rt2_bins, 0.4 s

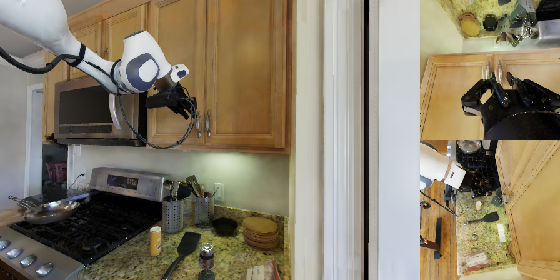R 669 -72 628, 82 -6 -57, 7 100 0, 39. Camera 48 -461 519, 90 43 1, 43 -90 2

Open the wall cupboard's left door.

0 145 131 122 128 128 128 141
